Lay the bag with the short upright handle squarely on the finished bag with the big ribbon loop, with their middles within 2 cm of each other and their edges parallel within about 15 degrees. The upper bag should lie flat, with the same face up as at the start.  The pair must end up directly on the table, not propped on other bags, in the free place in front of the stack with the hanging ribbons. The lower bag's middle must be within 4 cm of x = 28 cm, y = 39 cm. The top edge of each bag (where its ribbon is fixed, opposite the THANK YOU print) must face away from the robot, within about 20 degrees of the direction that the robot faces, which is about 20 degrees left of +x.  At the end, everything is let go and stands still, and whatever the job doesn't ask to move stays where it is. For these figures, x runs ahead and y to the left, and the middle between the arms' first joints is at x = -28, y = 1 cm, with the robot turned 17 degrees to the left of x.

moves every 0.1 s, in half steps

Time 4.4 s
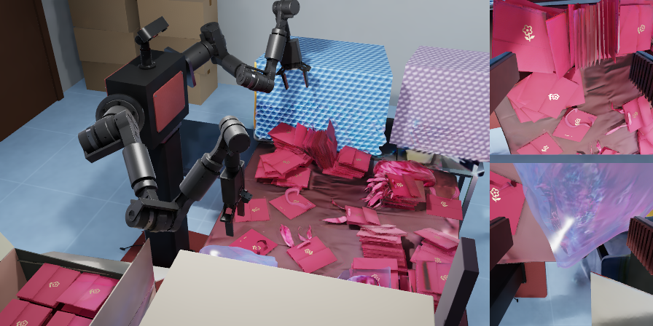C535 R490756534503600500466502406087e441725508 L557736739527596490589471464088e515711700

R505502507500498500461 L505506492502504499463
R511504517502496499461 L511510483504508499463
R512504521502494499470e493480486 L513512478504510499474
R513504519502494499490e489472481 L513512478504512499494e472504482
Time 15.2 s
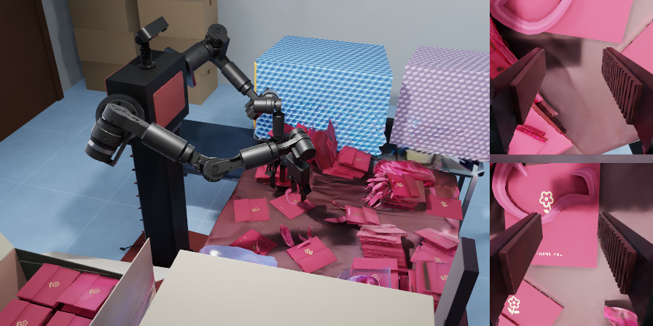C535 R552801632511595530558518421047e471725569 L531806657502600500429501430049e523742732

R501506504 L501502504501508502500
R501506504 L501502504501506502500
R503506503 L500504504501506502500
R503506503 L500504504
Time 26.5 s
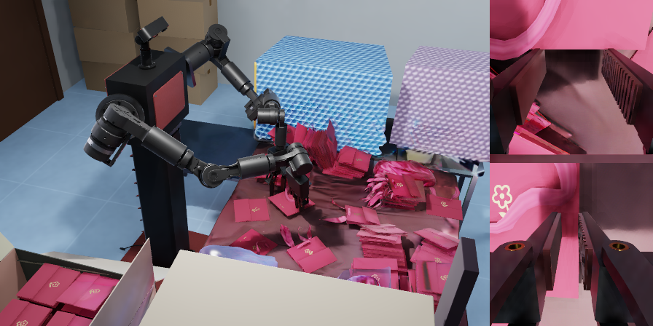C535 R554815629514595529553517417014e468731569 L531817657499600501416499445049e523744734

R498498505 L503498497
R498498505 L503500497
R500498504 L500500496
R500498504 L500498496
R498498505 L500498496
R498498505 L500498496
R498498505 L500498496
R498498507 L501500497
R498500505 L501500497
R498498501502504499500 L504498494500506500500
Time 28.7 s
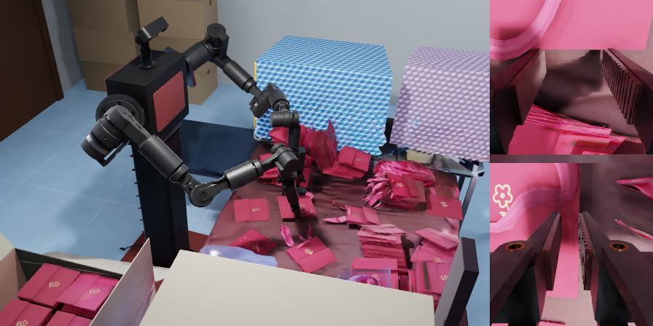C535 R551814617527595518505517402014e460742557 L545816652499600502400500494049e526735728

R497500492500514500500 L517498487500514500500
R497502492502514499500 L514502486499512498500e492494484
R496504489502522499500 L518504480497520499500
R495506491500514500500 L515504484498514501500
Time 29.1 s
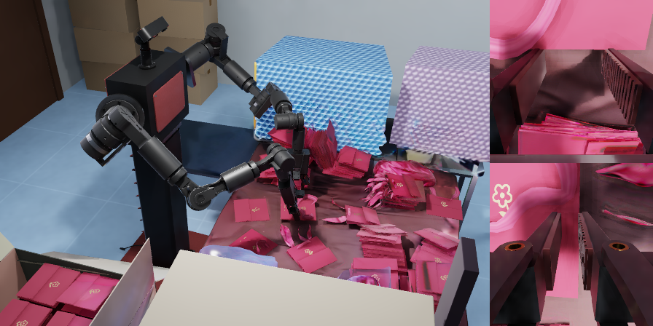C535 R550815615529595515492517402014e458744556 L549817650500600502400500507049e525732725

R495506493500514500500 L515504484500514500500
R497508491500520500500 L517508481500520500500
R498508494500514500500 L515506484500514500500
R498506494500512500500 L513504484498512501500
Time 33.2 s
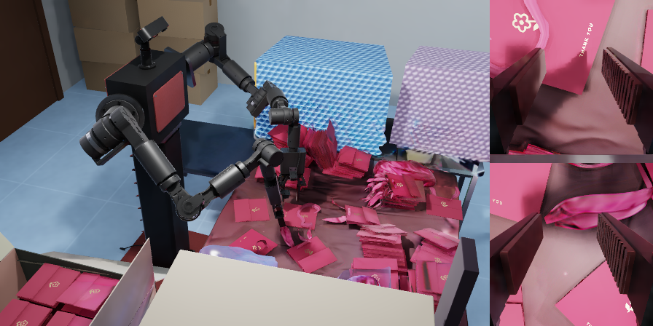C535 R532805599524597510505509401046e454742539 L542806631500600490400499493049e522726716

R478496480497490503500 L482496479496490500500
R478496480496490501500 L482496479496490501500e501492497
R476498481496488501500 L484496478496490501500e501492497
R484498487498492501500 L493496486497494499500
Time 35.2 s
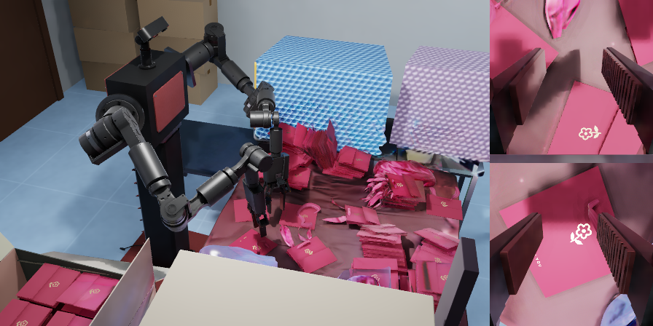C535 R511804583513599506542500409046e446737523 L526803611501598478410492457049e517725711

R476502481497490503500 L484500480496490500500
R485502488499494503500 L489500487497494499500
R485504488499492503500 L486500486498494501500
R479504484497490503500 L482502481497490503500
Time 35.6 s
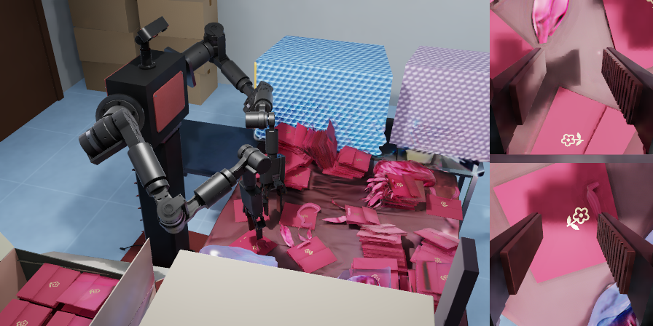C535 R507805580510599506548500412046e444736520 L523803607502597476413490451049e516725710

R476504481497490503500 L482504479496490501500
R477504483497488503500 L482502479496488501500
R479504482497488503500 L480502480496490501500e497488492
R485502488498494501500 L487502488e505484496
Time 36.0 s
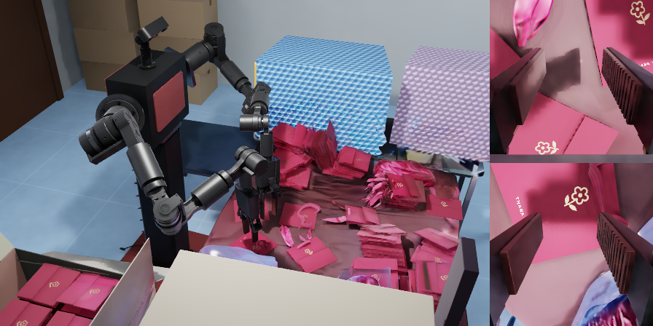C535 R503805577508600504555499417046e442734517 L518804603503596473417487445049e514724708

R484504487498494501500 L491502488498494501500
R479506484497490503500 L487502483496488501500
R479504484497490503500 L482502481496490501500
R480504486499490503500 L483504483498492501500
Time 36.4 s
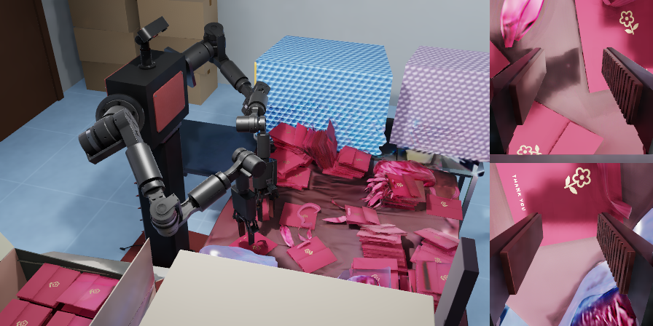C535 R499806575507600503560499420046e441734515 L517804600504596471422485440049e513723707

R483504487499492503500e494482483 L486504484498492501500
R485504488497494503500e497482486 L486502486498494501500e500486494
R486504490497494503500 L490502489498496501500e505482496
R490502491498494501500 L495500491498496501500
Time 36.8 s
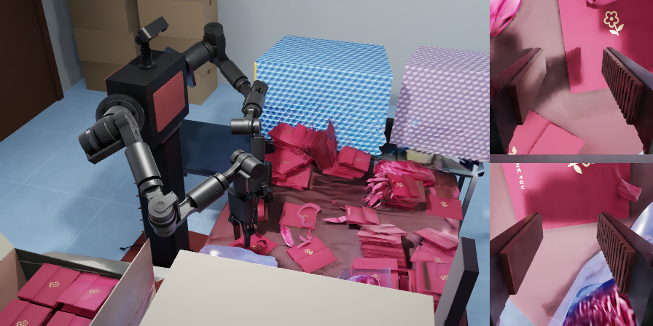C535 R495807572504600502565499424046e439731512 L513805597504595470425483436049e511721705

R488502491500494500500 L495500491498494501500
R488502491498494501500 L493502492
R491504493 L493502492498496501500
R493502494501496502500 L493502492
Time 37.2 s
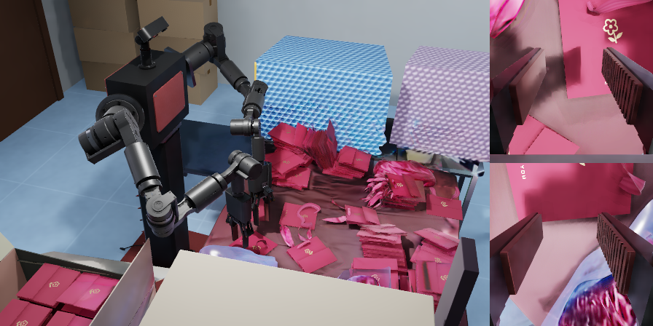C535 R493807571504600501567499426046e438730511 L513805596505595469428482433049e511721704

R493502494 L493502492500496500500e502484495
R493502494498498501500 L492500495e502480495
R493502494498496501500e502484493 L498498494497498499500
R494500496e501482491 L496500495
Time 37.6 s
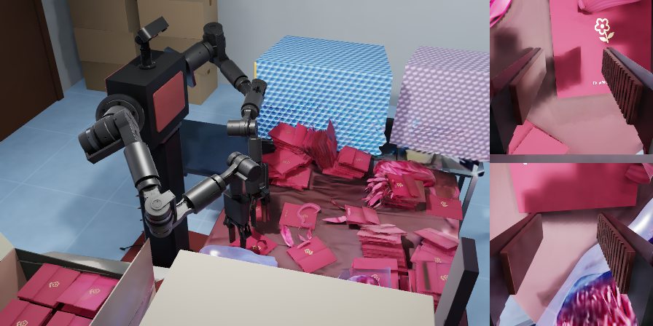C535 R491808569502600501569499428046e437729509 L511805594505595469429481432049e510719703

R494502496498498501500 L497502497500498500500
R496502495 L496502495
R497500497500498500500 L496502495500498500500e502484495
R497500497 L497500497e506482498
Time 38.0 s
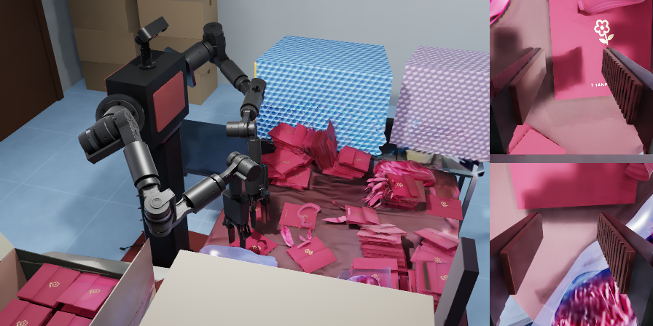C535 R490808569502600500570499429046e437727509 L510805593506595469431481431049e510718702

R497502497501498502500 L499498496500498500500
R497502497499496503500 L499500496
R497500497e502484495 L497502497498498501500
R497500497e501482491 L497500497
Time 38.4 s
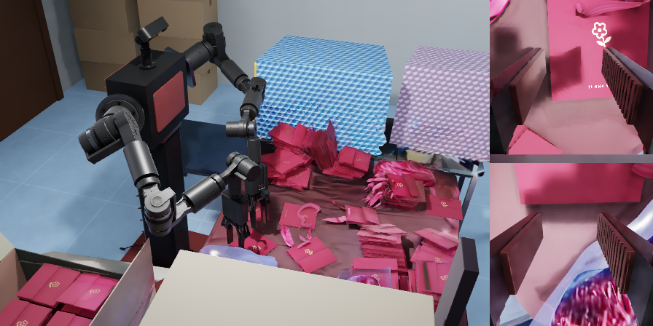C535 R489808569501600500572499431046e437726508 L510805592506595468432480429049e510716702

R496500495 L497500497e503486497
R496502495500498500500 L497502497500498500500e500482496
R497502497 L499500496
R497502497500498500500 L499500496
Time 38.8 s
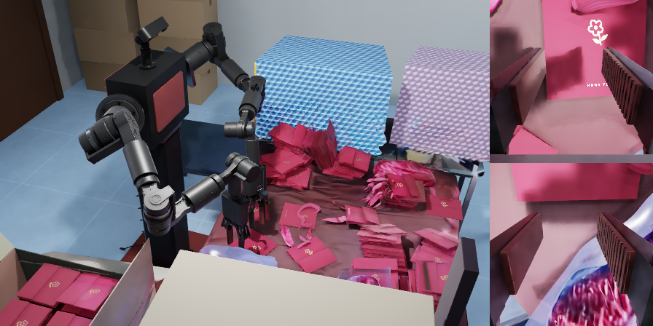C535 R489808568501600500572499431046e437725507 L509805592506595468432480429049e510715701

hold
hold
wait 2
R495504504 L501508502500498500500
R490508508 L503514503
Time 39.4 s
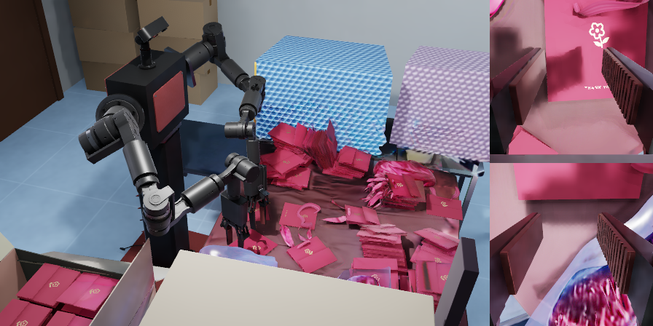C535 R488809568501600500573499432046e436725507 L510806592507594468433480428049e510715701

R490516508498498501500 L503522503
R491522505 L503524501
R491522505 L501522502500498500500
R493514505 L501516502
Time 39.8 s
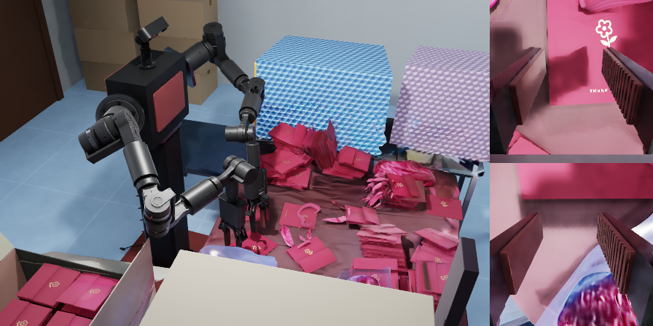C535 R487812569501600499574499432046e436727508 L510810592507594468434480428049e509717702

R495514504e501492497 L501516502
R496516501e501492497 L500516500e502492499
R496516500 L500516500e501490497
R498514501 L505514502
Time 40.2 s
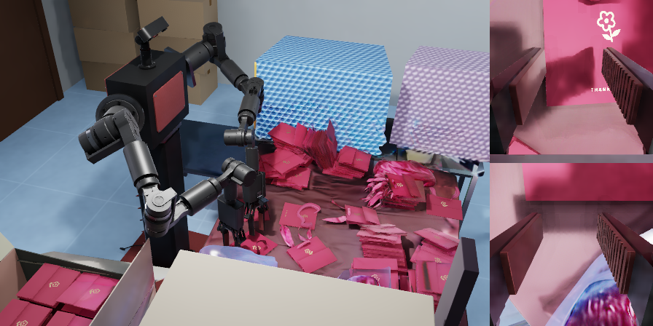C535 R486815570501600500574499433046e436726508 L509814592506594468434480428049e508717701

R498512501 L501512502
R498508501 L500508500
R500508500 L500510500
R500510500 L500510500
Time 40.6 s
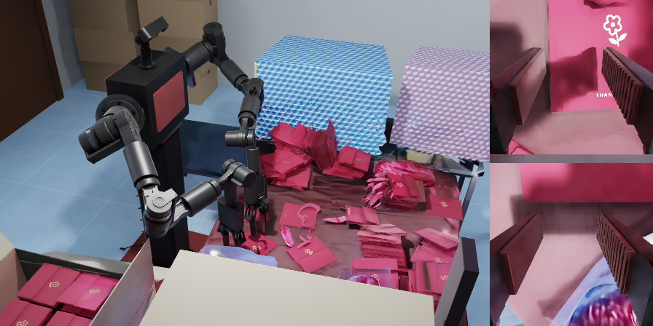C535 R486817570501600499574499432046e436727508 L510815592507594468434480427049e508717701

R500510500e504490499 L500510500
R500508500e506488498 L498508501e501492497
R499508498 L498508501e504490499
R502506499 L502506499
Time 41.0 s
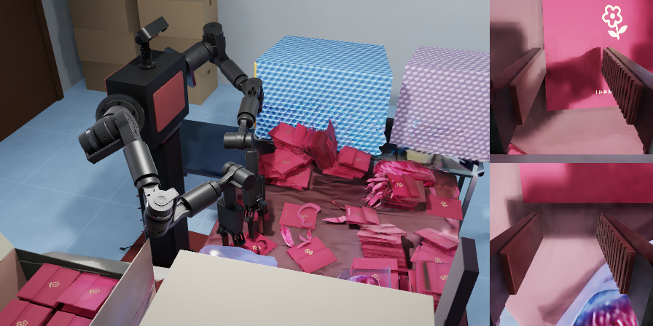C535 R485819571501600500574499433046e436726508 L509817592506595468434480428049e507717701

R500506500 L502506499
R500506500 L500506500
R500506500 L500504500
R500504500 L500506500
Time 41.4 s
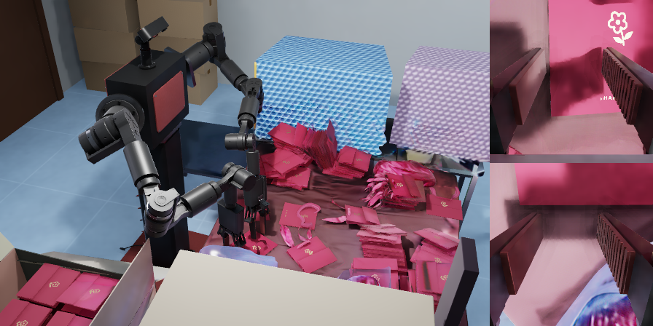C535 R486820571501600499574499433046e436727508 L510818592507594468434480428049e507717700

R501504502e506488500 L497506499
R503506501e506488500 L497506499e500490496
L497504499e501486497
hold
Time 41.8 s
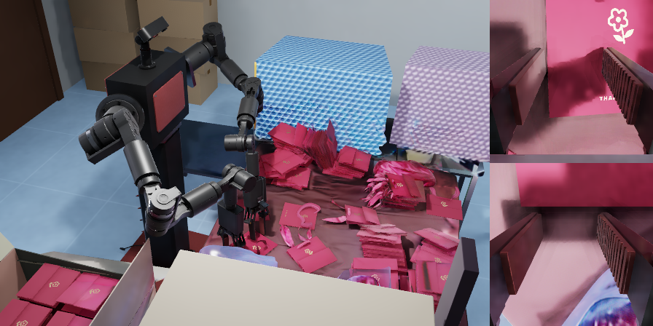C535 R485821571501600500574499433046e436726508 L510819592507595468434481428049e506716700

R503502501 L499502498
R503502503 L497504497
R503502503 L494504496
R503502503 L497504497
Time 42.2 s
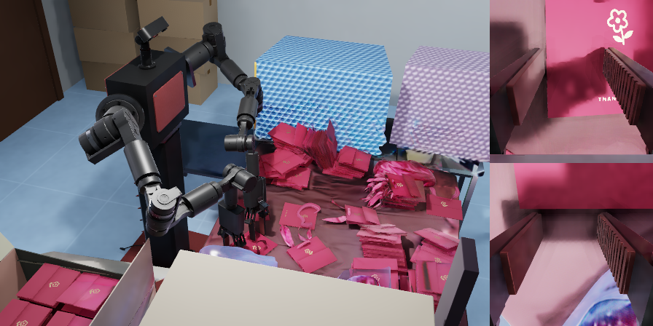C535 R486821571501600499574499432046e437726508 L510819591507595468434480427051e506715699

Re506488500 L497504499
Re506488498 L499502498500500500495
L497504499500500500495
L497504499498500501495
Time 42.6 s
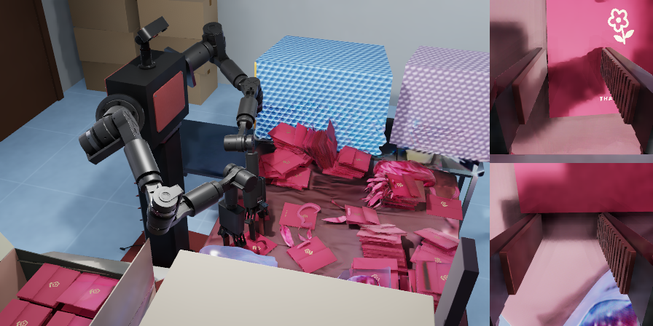C535 R486822571501600499574499432046e438725508 L509819591507595468435480427047e506715699

L500504500500500500495
L500500500500502500495e501490497
L500502500500500500495e504490499
L502500499499500498495
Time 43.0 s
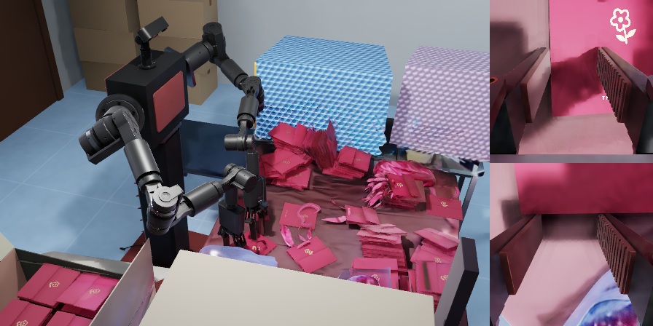C535 R486822571501600499574499432046e438725508 L510819592507595468434480427041e506714699

L504506500499500498495
L500502500500500500495
L498500501500500500495
L497500499500500500495
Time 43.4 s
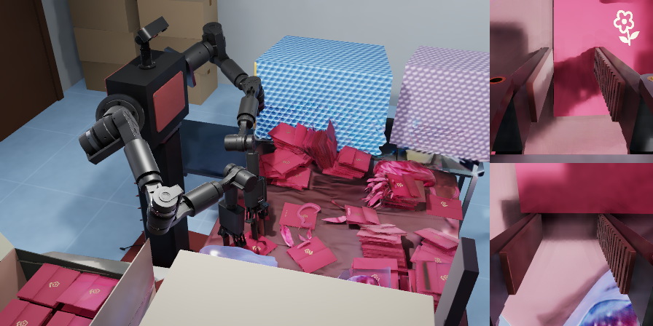C535 R486822571501600499574499432046e438725508 L511819592508594468434481427036e507714699

L497500499500500500495
L497500497498500501495
L497500497498500501495
L497500497500500500495
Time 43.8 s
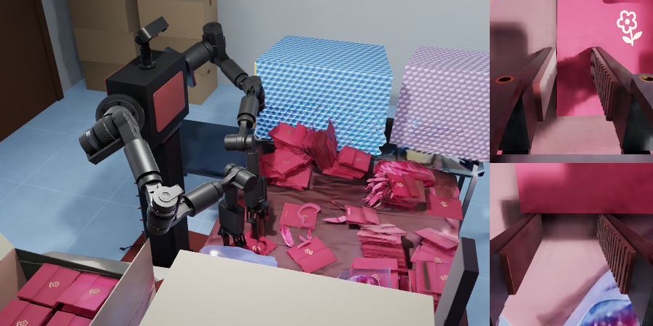C535 R486822571501600499574499432046e438725508 L511819592509595469435482427030e507714700

L494500496498502501495
L497500497498500501495
L497500497498500501495
L496500495498500501495
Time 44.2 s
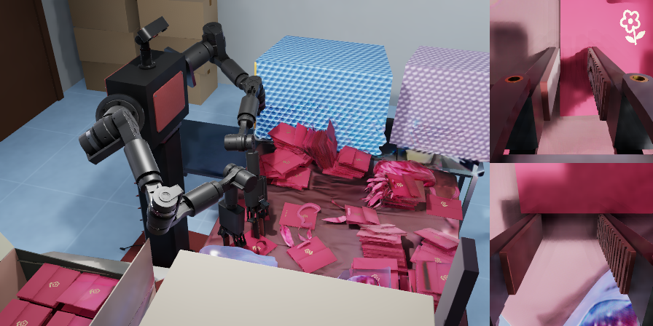C535 R486822571501600499574499432046e438725508 L511819593509595469434482427024e507714700

L498498494498500501495
L497498497499500503495
L494498496499500503495
L494498496498500501495
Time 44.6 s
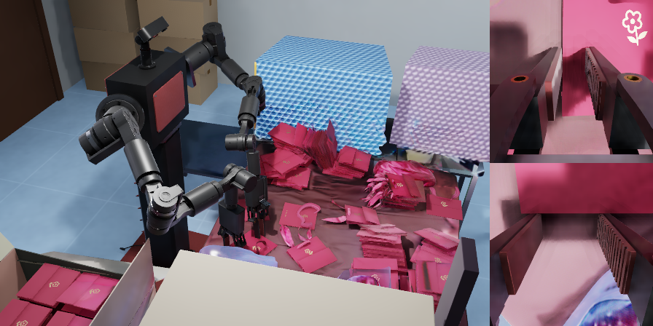C535 R486822571501600499573499432046e438725508 L512819593509595469435482427020e508714700

L494500496498500501495
L494500496498502501495
L494500496498502501495
L493500494498500501495
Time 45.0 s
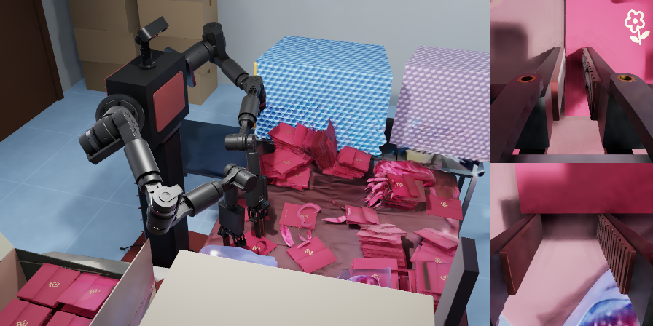C535 R486822571501600499573499432046e438724508 L512819594509595469434482427015e508714700

L492498495499500503495
L490496491499500503495
L493498494498500501495
L492498495498500501495
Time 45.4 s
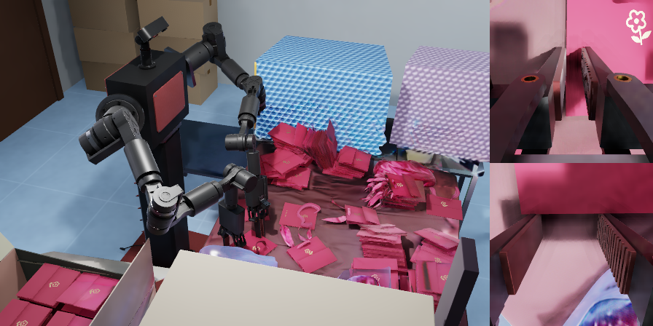C535 R486822571500600499573499432047e438724508 L512819594509595469435482427013e508714700

L492498496498500501509
L494498496
L493500494
L492500495
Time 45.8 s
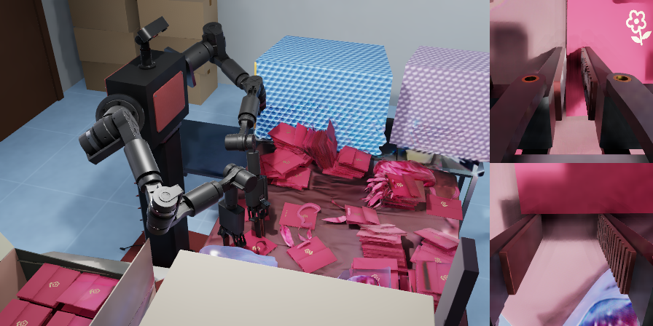C535 R486822571500600499573499432047e438724508 L512819594509595469435482427013e508714700

L492498496
L492498495
L493498494
L492500496
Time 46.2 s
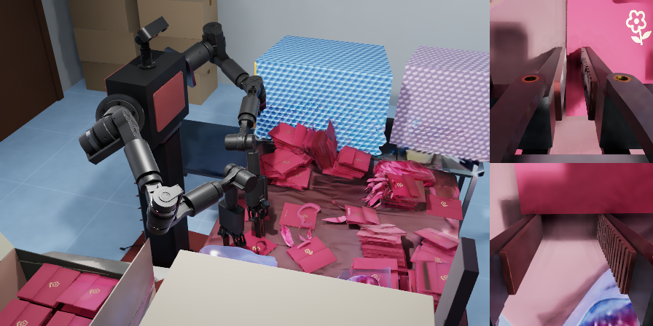C535 R486822571500600499573499432047e438724508 L512819594509595469435482426013e508714700

L492498495
L493498494
L494498496
L492498496
L492498495
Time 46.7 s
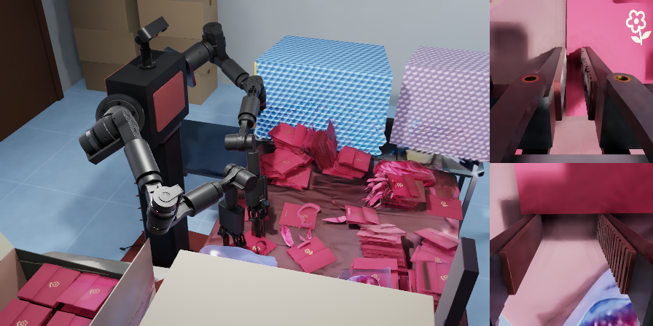C535 R486822571500600499573499432047e438724508 L512819594509595469435482426013e508714700

L493500494
L493500494
L492498495
L492498496
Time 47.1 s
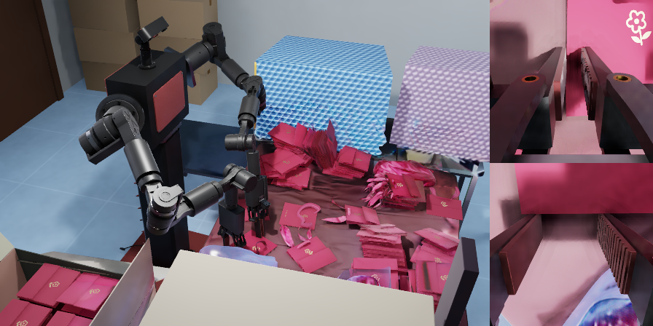C535 R486822571500600499573499432047e438724508 L512819594509595469435482426013e508714700

L492498496
L493498494
L493500494
L492498495
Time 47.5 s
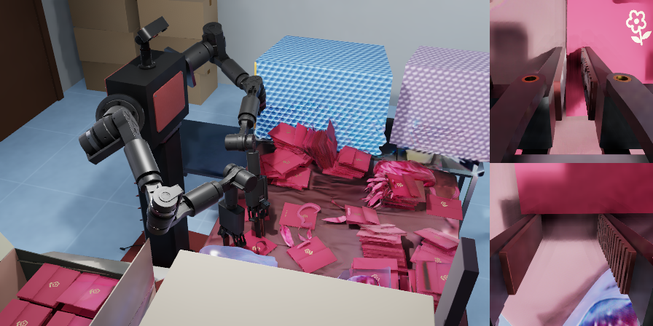C535 R486822571500600499573499432047e438724508 L512819594509595469435482426013e508714700

L492498496
L492500496
L493498494
L493498494
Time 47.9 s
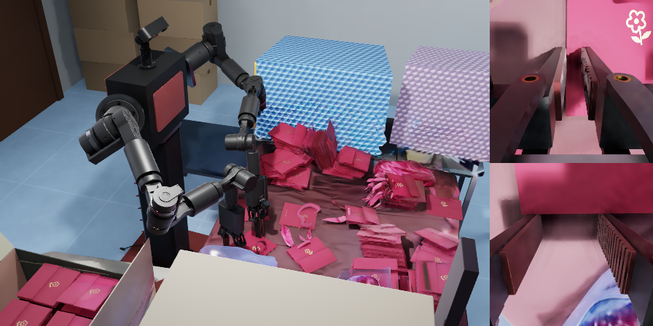C535 R486822571500600499573499432047e438724508 L512819594509595469435482427013e508714700

L492500496
L492500496
L493498494
L493498494
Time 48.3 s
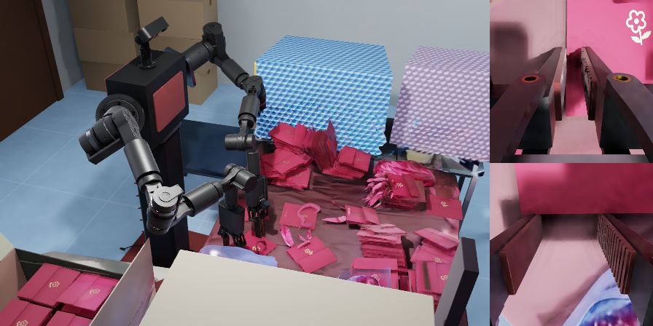C535 R486822571500600499573499432047e438724508 L512819594509595469435482427013e508714700

L492498495
L492498496
L492498496
L493498494
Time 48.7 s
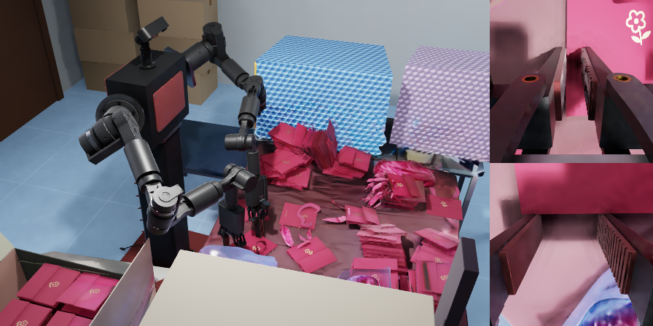C535 R486822571500600499573499432047e438724508 L512819594509595469435482427013e508714700

L493500494
L492500496
L492498496
L493498494
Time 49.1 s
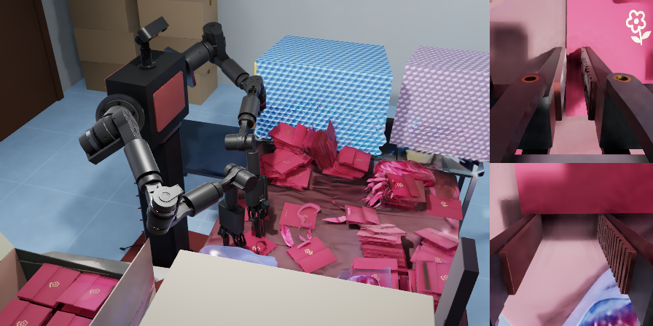C535 R486822571500600499573499432047e438724508 L512819594509595469435482427013e508714700

L493498494
L492498496
L492500496
L492500495
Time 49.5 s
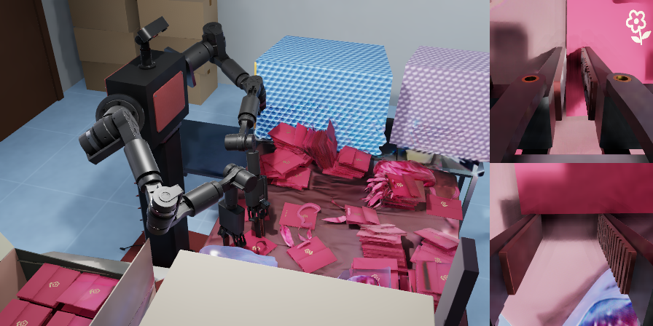C535 R486822571500600499573499432047e438724508 L512819594509595469435482426013e508714700

L493498494
R501496502 L494494496
R501490502 L492488496
R503482503500496500500 L495480498
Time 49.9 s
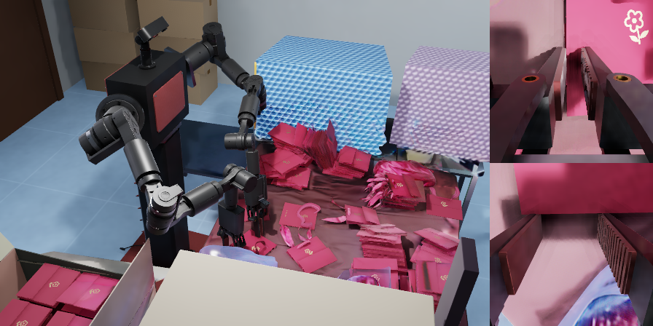C535 R485821570500600499574499433047e437724508 L511818593509594468435482427013e509714700

R508476505 L500474500
R514474510 L506474504500498500500
R517474511502498499500 L508476510
R514480510 L507482508500498500500
